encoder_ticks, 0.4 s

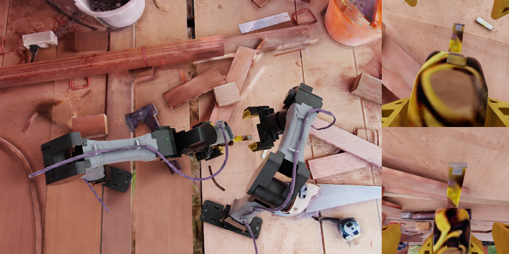R joints -8 108 83 -86 -28 47, 278 -189 113, -25 51 -83, -87 -48 -4, 80. L joints -58 86 52 -15 -3 -4, 220 -99 109, 40 -52 -75, -79 -62 0, 56. Camera 32 -79 1097, 20 7 -98, 32 -95 0
1956,3274,2994,1067,1730,2584,80,1393,3030,2641,1878,2009,1998,56

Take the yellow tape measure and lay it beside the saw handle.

1962,3275,2992,1023,1704,2592,80,1393,3030,2641,1878,2009,1998,15
